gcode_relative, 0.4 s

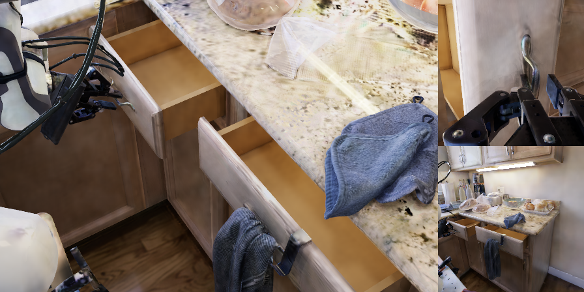R 335 510 -124, 81 7 -58, -57 -8 -81, 25. Camera 114 -431 755, 30 60 -74, 89 -45 0

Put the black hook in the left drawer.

G91 G1 X0.2 Y0.9 Z0.8 A0.0 B0.0 C-0.2 S25.4
